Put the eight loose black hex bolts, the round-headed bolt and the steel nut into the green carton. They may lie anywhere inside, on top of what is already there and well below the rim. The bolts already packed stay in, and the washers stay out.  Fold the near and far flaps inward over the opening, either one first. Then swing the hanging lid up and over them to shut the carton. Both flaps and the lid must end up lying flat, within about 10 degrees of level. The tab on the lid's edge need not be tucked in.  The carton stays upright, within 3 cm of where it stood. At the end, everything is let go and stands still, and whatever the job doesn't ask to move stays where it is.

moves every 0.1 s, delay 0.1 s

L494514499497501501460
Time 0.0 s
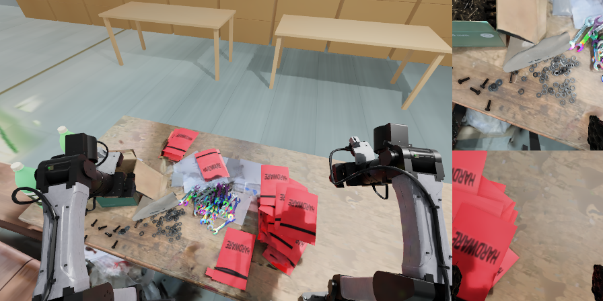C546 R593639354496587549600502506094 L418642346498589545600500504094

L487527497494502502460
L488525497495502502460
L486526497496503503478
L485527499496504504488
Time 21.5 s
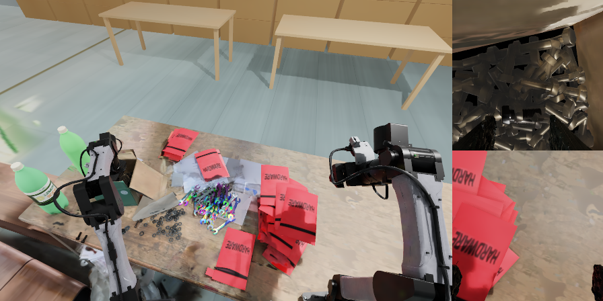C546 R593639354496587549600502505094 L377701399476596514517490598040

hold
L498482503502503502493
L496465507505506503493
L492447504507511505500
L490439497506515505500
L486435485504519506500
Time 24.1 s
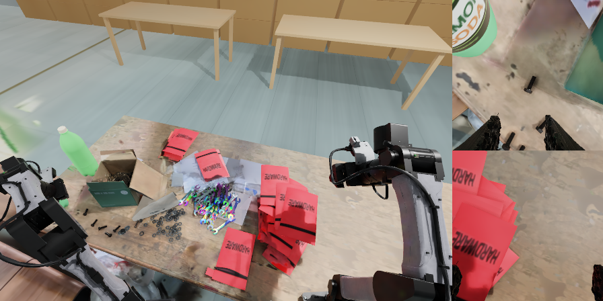C546 R593639354496587549600502505094 L346684362488592537588492548034

L499531511509516507500
L499518512509513507500
L498519515509514508500
L498525516509515509500
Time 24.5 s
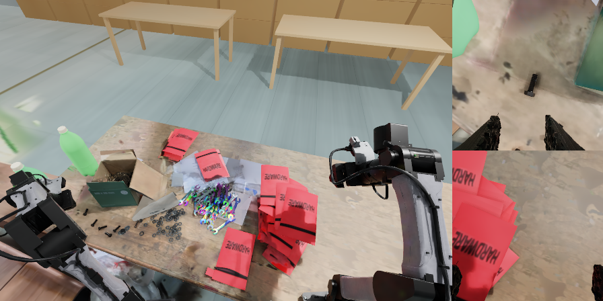C546 R593639354496587549600502505094 L347694362490591541592493538034

L501533515508515507500
L504535519508518509500
L505533524507520510500
L507532523506519509500
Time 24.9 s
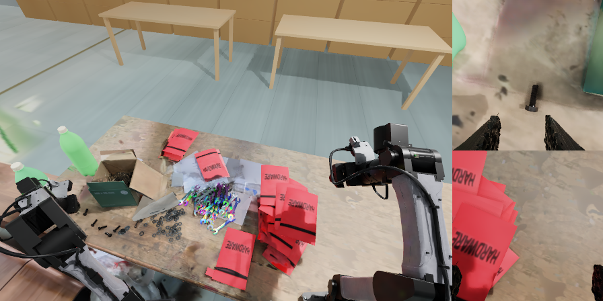C546 R593639354496587549600502505094 L346701365489588547596498527034

L507534518503514504500
L509533514502510500500
L509532511501507498500
L510531508500506497500
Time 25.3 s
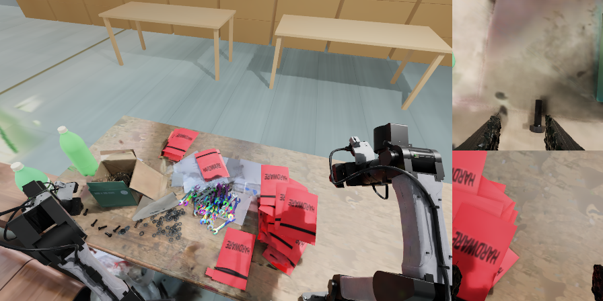C546 R593639354496587549600502505094 L346707368488586550598503517034

L511528507500505497500
L512527506500505497500
L512527506500505496500
L512528505500505496500
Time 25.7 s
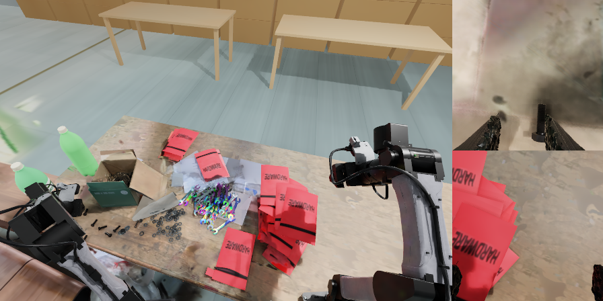C546 R593639354496587549600502505094 L345710368489586550599503516034

L513529505499504496500
L512525505500504496500
L512521505500504497500
L513520505500504497500
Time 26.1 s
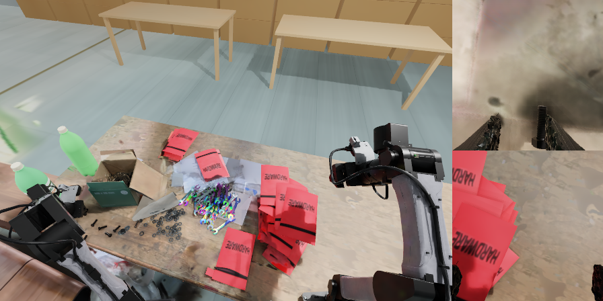C546 R593639354496587549600502505094 L345713369490586549599502516034

L513519505500504497500
L513519504500504496500
L513519504500504496500
L512517503500504497500
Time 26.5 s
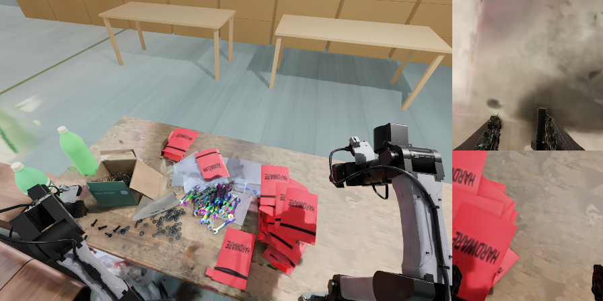C546 R593639354496587549600502505094 L346714369491586550599502515034

L509511502500503498500
L505505502
L504505500
L504505499
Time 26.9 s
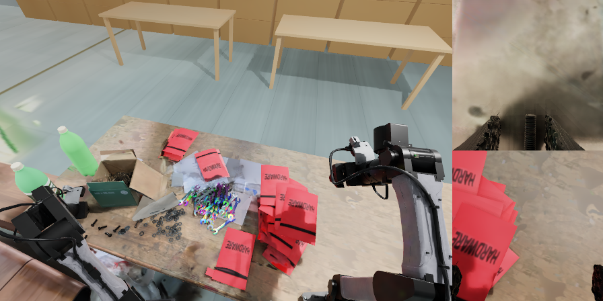C546 R593639354496587549600502505094 L348716370493586551599501512034

L503505497
L502505497
L503505497
L503505497
L502504497
L502504497
L502504497
L502504497
L502504498
L502506498498499498483
L502507497498499498483
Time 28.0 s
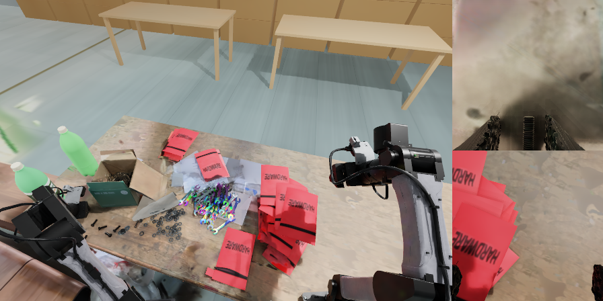C546 R593639354496587549600502505094 L348716371493586551599501512030

L502507497498499498480
L502507496498499498488
L503507496498499498495
L504507496497499497500
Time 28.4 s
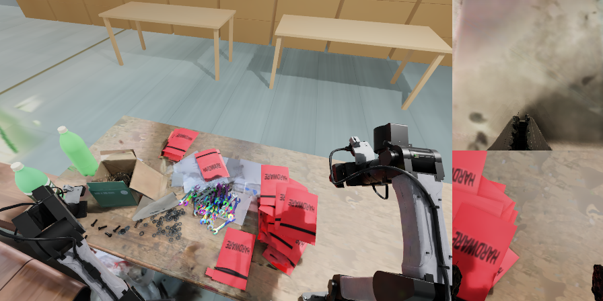C546 R593639354496587549600502505094 L347716371493585552599501512007

L504507496497499497500
L504507496497499497500
L503498496499499499493
L503489496500499500493
L503477496501499502494
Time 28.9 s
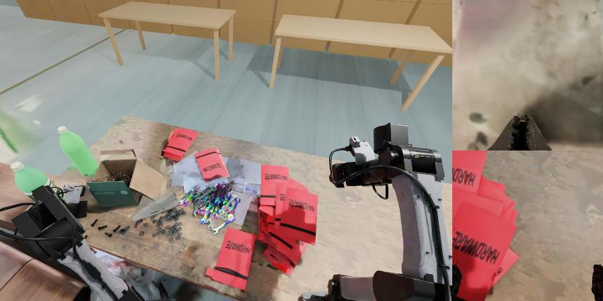C546 R593639354496587549600502505094 L347716371493585552599501512007

L503464496503499505494
L496450490503497504494
L487436486503494504494
L478416492504490505494
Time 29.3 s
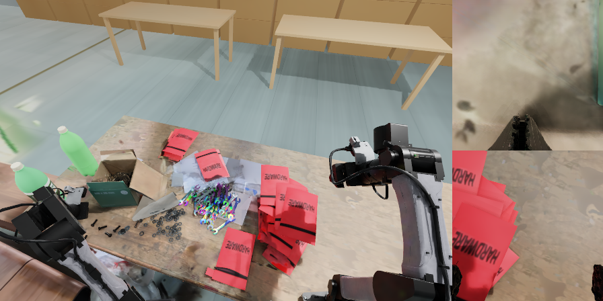C546 R593639354496587549600502505094 L350716368496587550599498512006

L474417499506490508494
L473423503508491511494
L476417502507489509494
L478428501506490508494
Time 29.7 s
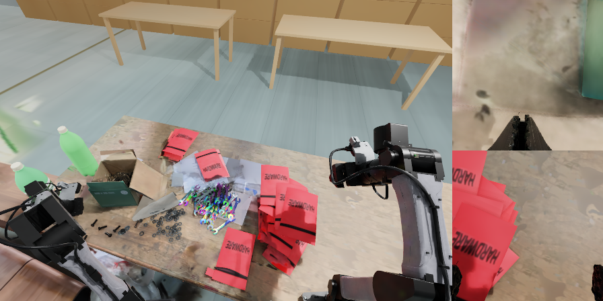C546 R593639354496587549600502505094 L350707367497588548599495516006

L477432502507491510494
L483423511507486508494
L485428510506487508494
L482429510508489510494
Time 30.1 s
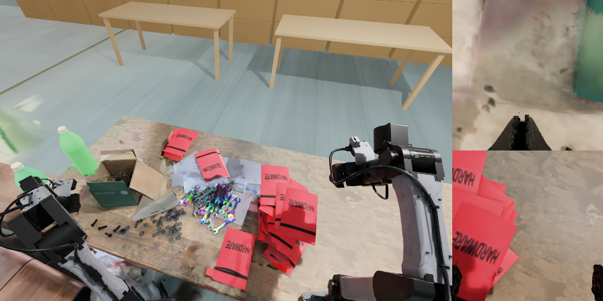C546 R593639354496587549600502505094 L348701368495588546597494522006

L487422517508486508494
L488429511507488507494
L486431512508490509494
L492433519507485506494
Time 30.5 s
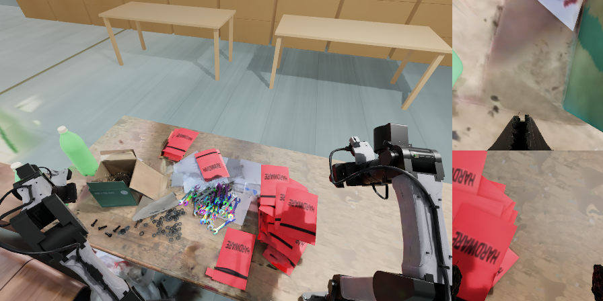C546 R593639354496587549600502505094 L347691373492588547596494528006

L498428528506478502494
L495430528507480504494
L500442529507479502494
L503460522505476497494
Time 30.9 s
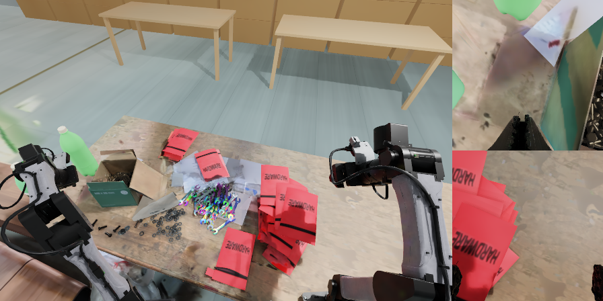C546 R593639354496587549600502505094 L351677384487586549592491539006

L499465519504476498494
L504467525505475498494
L510468528506474498494
L506468524507476500494
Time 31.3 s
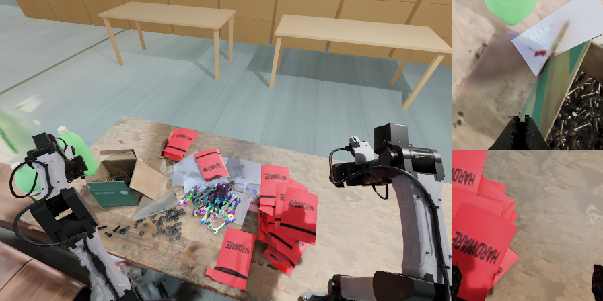C546 R593639354496587549600502505094 L355677391486588545583486553006

L508476522506475500494
L508481521506473500494
L503481518506475501494
L506486519506475501494
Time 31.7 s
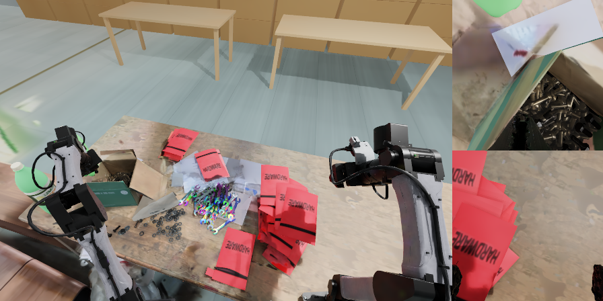C546 R593639354496587549600502505094 L364680398485590540572482567006

L507489517506474501494
L503488515506475502494
L503494512505475502494
L503502509504475502494
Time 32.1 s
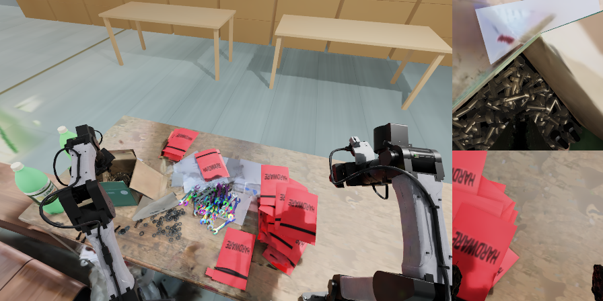C546 R593639354496587549600502505094 L372687403483593533557481580006

L500501506504477503494
L498503505504478504494
L494499506505480505494
L491497506505482506494
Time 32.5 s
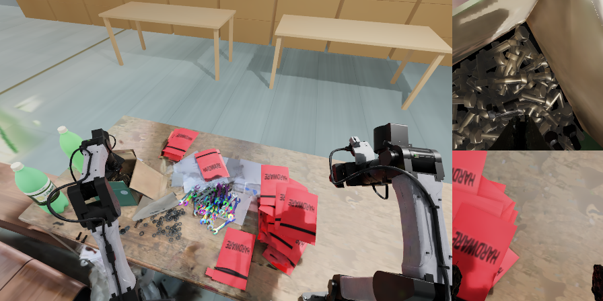C546 R593639354496587549600502505094 L378696402483595525544485588006

L489493506505484507494
L486487508507487507494
L486484507507489508494
L486483506506491508494
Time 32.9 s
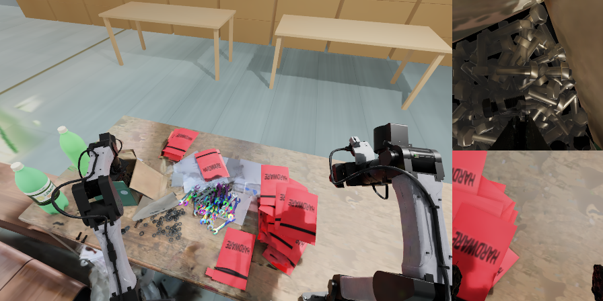C546 R593639354496587549600502505094 L380701401482596520535488593006

L486483505506491508494
L487483505506492507494
L487484504505492507494
L487483505505492507494
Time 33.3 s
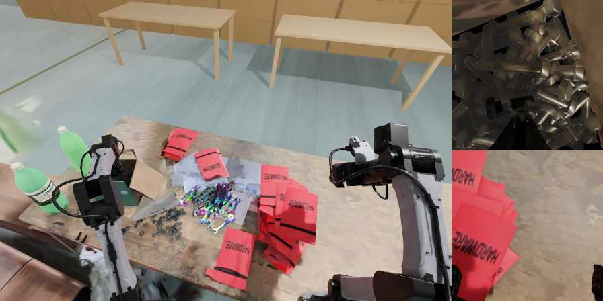C546 R593639354496587549600502505094 L381704400481597517532490594006

L488485504505492507494
L488485504505493507519
L488485504505494507519
L488484504505495507515
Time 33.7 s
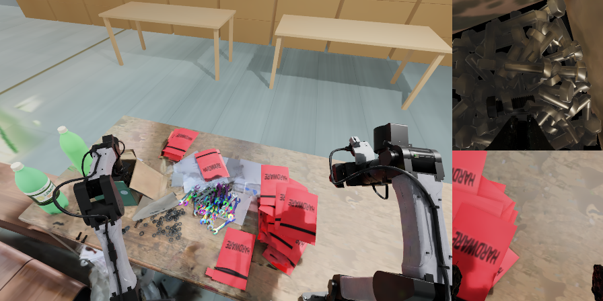C546 R593639354496587549600502505094 L381704401479596519530488595023

L486485500503495506500
L486485499503495506500
L486485499503495506500
L487485499503495505500
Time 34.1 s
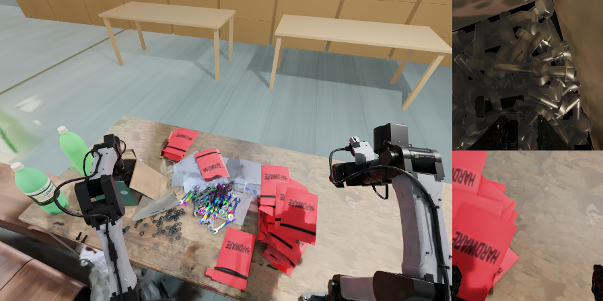C546 R593639354496587549600502505094 L381704401479596518529488595024

L488486499503496505500
L489486499502497504500
L490486499502498504500
L493487501503499503500
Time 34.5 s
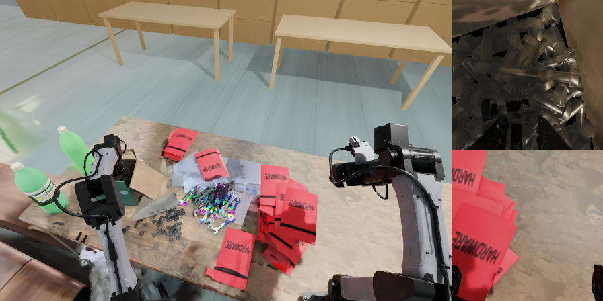C546 R593639354496587549600502505094 L380704401475595517527490596024

L498487503503500501500
L503488505504501500500
L503487507504501500500
L503488506504501500500
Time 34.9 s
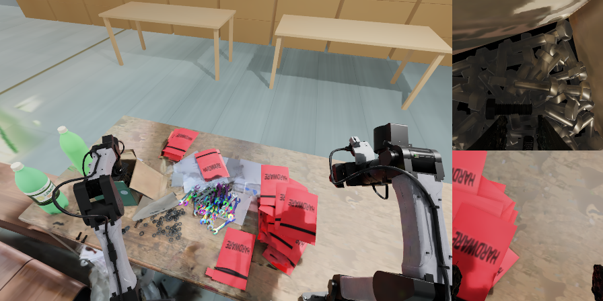C546 R593639354496587549600502505094 L377703399473595516526491596024

L503491506503501499500
L503494505503501499500
L503497505
L503497504
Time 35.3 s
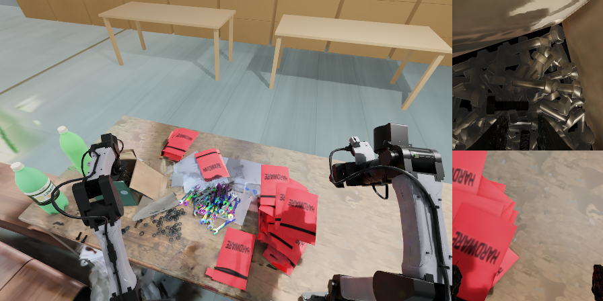C546 R593639354496587549600502505094 L377701400473595518526489596024

L502498504
L502499504
L501499503
L500498503
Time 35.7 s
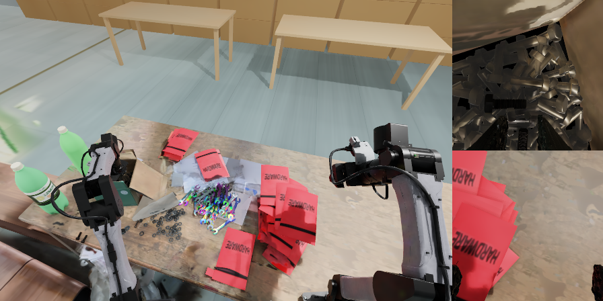C546 R593639354496587549600502505094 L378701400474595519526488596024

L500499502
hold
hold
hold
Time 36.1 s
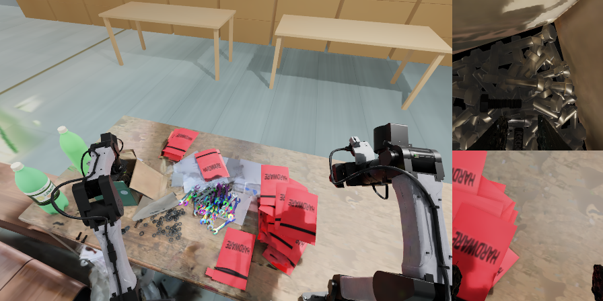C546 R593639354496587549600502505094 L378700401474594520526487596024

hold
L501483501500506501500
L502466503500512502500
L504444499500520504500
L507434490498526505500
L514435474494529504500
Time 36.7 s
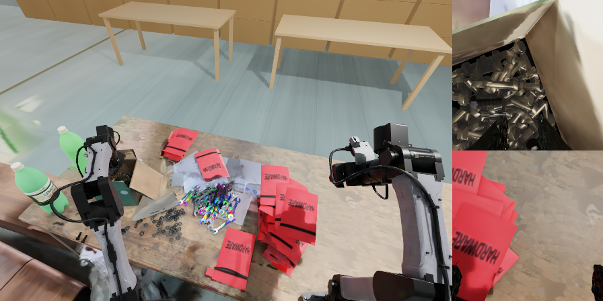C546 R593639354496587549600502505094 L377688405473592528535482592024

L519438463492530504500
L525451450489530503500
L528461441488529502500
L528480440488526501500
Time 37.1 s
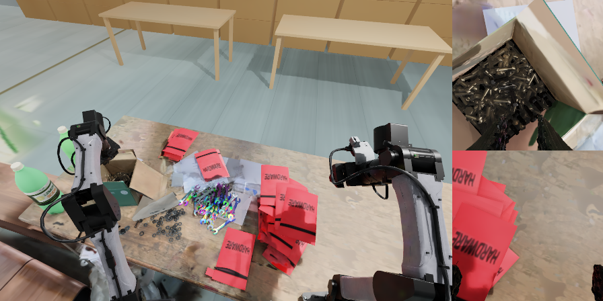C546 R593639354496587549600502505094 L382664397475590536558484580024

L527496444488523500500
L524507451488521500500
L517512467490516499500
L517517469491516500500
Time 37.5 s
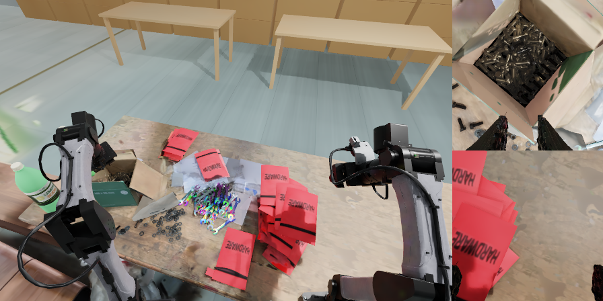C546 R593639354496587549600502505094 L390655380479591536573490567024

L519521466492516500500
L522523461493518500500
L522522467496519502500
L520526473499520503500
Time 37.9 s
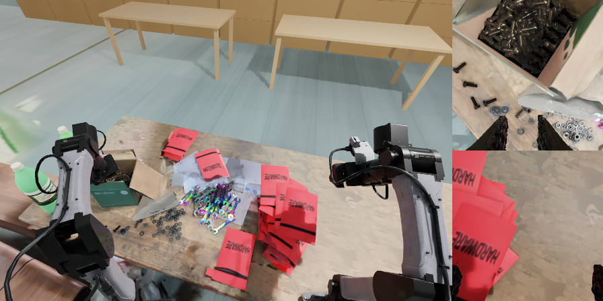C546 R593639354496587549600502505094 L396659367484593532581494558024

L518532478498520503500
L516540485498521502500
L514544490499521502500
L513548492500521502500
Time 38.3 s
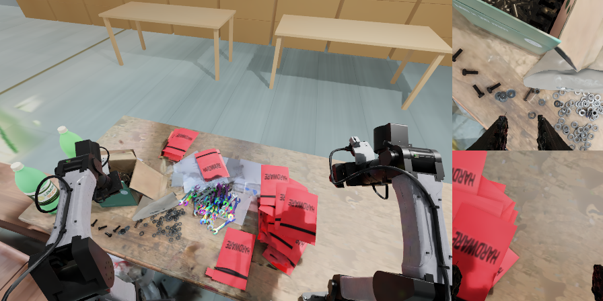C546 R593639354496587549600502505094 L401666357487593534590497544024

L512549494501522503500
L509548498502522504500
L507548500502522504500
L503537502502517503500
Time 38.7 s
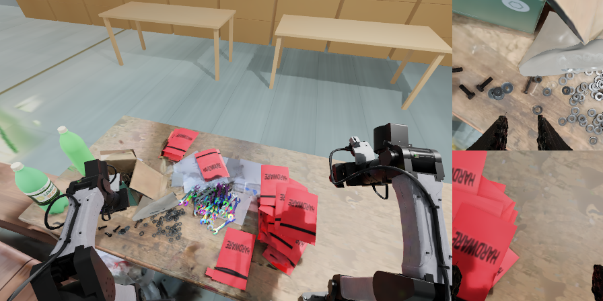C546 R593639354496587549600502505094 L406681353491593535596499527024

L502538502502517503500
L501540502503518504500
L503548498502520504500
L502536499501516503500
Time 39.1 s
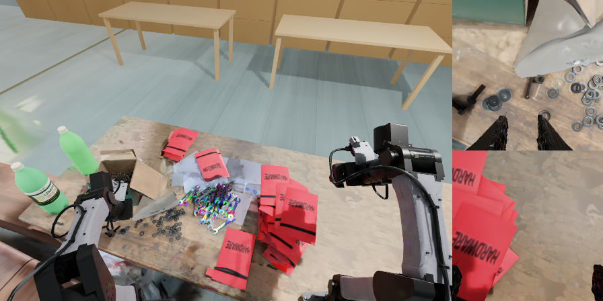C546 R593639354496587549600502505094 L406692351494593537599501514024

L501531502502516503500
L500529504502515503500
L502536499500515502500
L503534497498513501500
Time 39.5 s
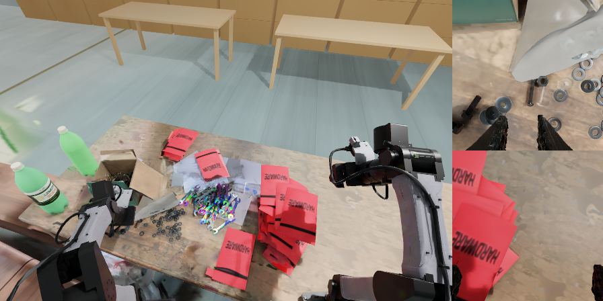C546 R593639354496587549600502505094 L406699352494591541600506500024

L503533497496510499500
L504531497494507497500
L504531496493505496500
L505531493492504496500
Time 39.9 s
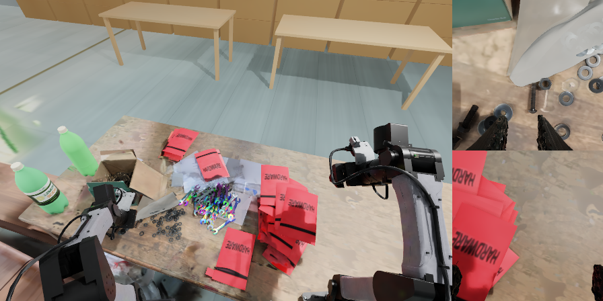C546 R593639354496587549600502505094 L406703353495591541600507495024

L505530493493503496500
L505529493493503496500
L506529492492503495500
L506528491492503495500
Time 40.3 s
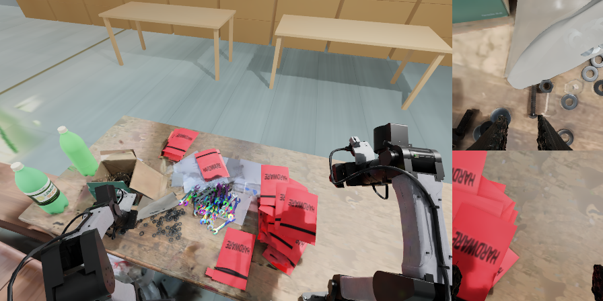C546 R593639354496587549600502505094 L405706353496592539600506494024

L506524491493503496500
L506521492495503496500
L505519492495503497500
L506519492495503496500
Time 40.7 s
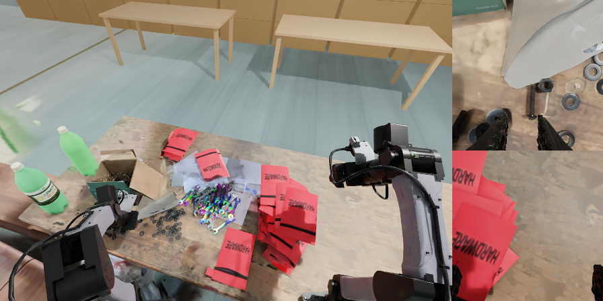C546 R593639354496587549600502505094 L406708353497593538600506494024

L506520491495503496500
L506520491494503496500
L506518491495503497500
L505511493496502498500
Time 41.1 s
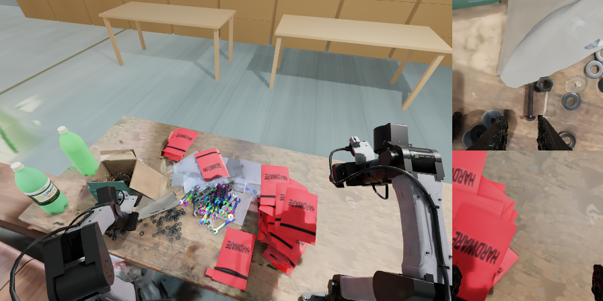C546 R593639354496587549600502505094 L406710352499593536600504493024

L502505496
hold
hold
hold
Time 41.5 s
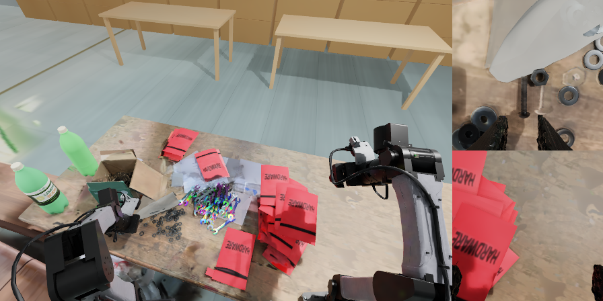C546 R593639354496587549600502505094 L407712351501594534600503491024

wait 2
L500503501
L500506501498499499500
L500509502498499498500
L500508503498498499500
L499506504499498499500
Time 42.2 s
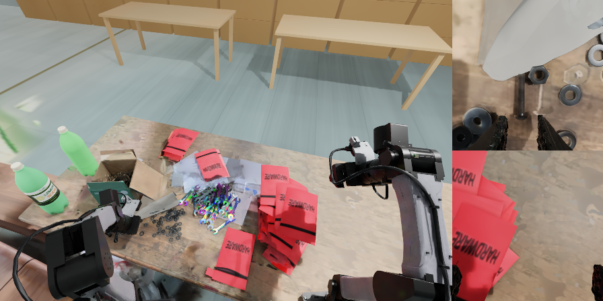C546 R593639354496587549600502505094 L407715350502595530600501491024

L498505505499498499500
L498502505
L499501505
L499501504
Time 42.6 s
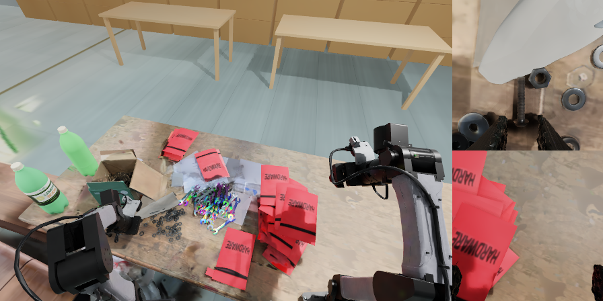C546 R593639354496587549600502505094 L407717350503595530600500491024

L499501503
L499501503
L500501503
L500502502
L500501502
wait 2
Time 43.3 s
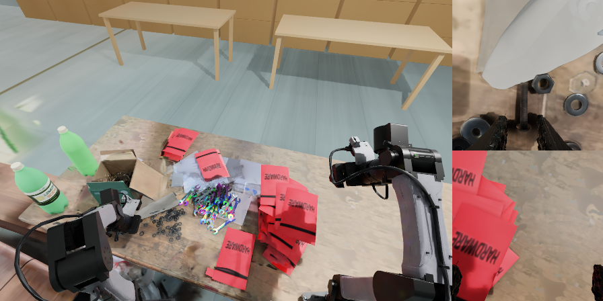C546 R593639354496587549600502505094 L407717351503595530600500492024

L500502498
L500502498
L501502498
L501502498
L500501498
L500503498499500500494
L500505498498501500494
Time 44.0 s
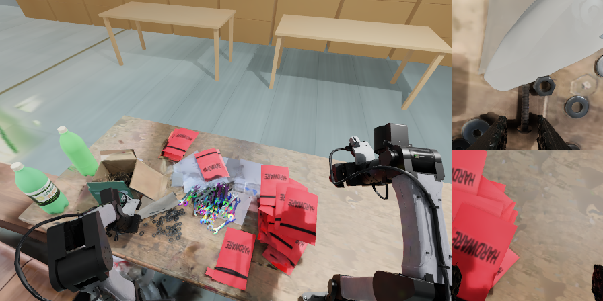C546 R593639354496587549600502505094 L407717352503595530600500493023

L501505498498501500485
L501504497498501500488
L503504495498501499495
L503504494
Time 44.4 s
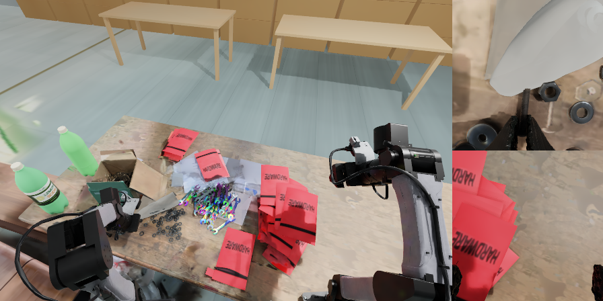C546 R593639354496587549600502505094 L406717353502595530600500493009

L503504494
L503503494
L503496494500501500491
L504489494503501501491
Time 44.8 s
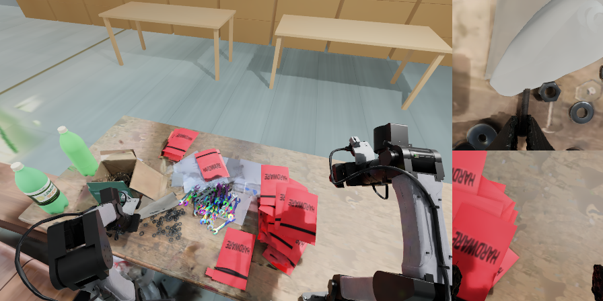C546 R593639354496587549600502505094 L406717353502595530600500493009

L503476495508501504492
L503463496512501506492
L500450496512495505492
L497443497509489502492
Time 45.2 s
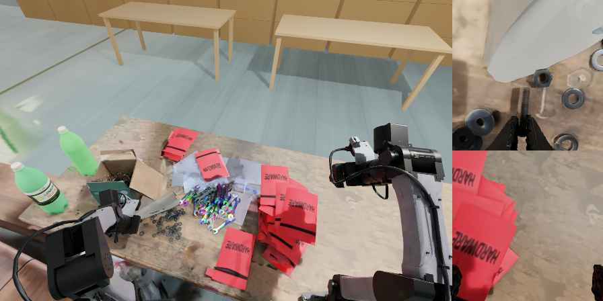C546 R593639354496587549600502505094 L407713351500594535600503494009

L497438496504482498492
L495430499502478496492
L493421504501475497492
L494418503500474497492
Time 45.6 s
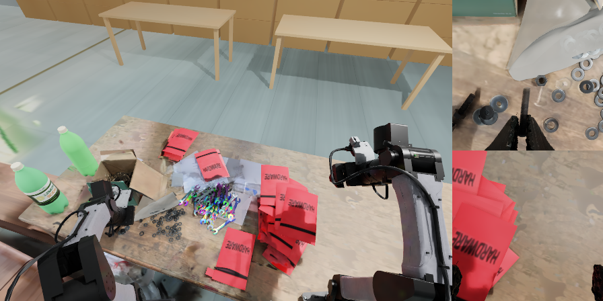C546 R593639354496587549600502505094 L406696353497592539600499509009

L493422504498474497492
L490429504496474496492
L485444509494475495492
L482455513493475495492
